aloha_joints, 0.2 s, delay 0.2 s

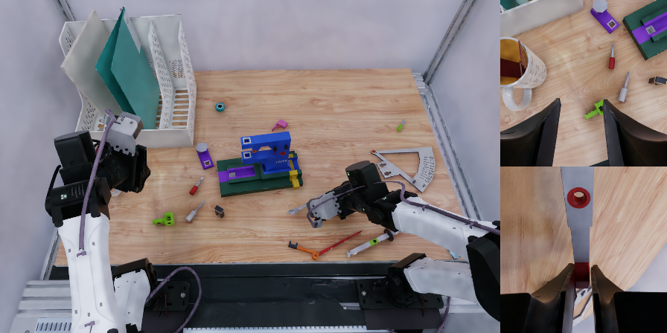R joints 27 66 23 -8 2 -89, 272 -210 49, 56 26 -78, 71 34 62, 13. L joints 16 44 56 -51 28 24, 229 302 238, 78 -26 -57, -34 -94 -4, 37. Camera -200 51 920, 53 0 -85, -1 -100 -1
[0.287, 0.767, 0.970, -0.887, 0.489, 0.417, 0.44, 0.477, 1.158, 0.409, -0.145, 0.032, -1.546, 0.16]

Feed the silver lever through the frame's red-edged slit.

[0.287, 0.767, 0.970, -0.887, 0.489, 0.417, 0.43, 0.497, 1.250, 0.330, 0.142, 0.009, -1.631, 0.00]
